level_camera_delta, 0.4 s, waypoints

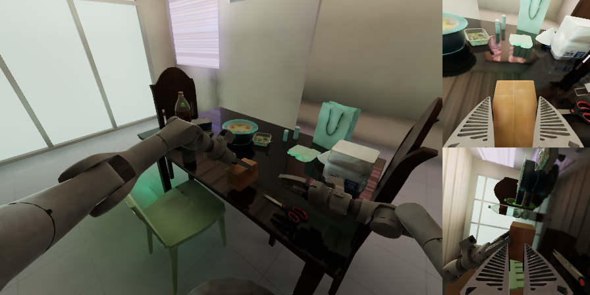R 250 514 577, -73 11 67, 22 97 8, 28. L 92 511 687, 62 68 39, 64 -16 -75, 91. Base. Camera 639, -1 52 86, 100 2 0

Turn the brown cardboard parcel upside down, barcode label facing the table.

R503497500501499498497 L504506507509508513495 B500500500
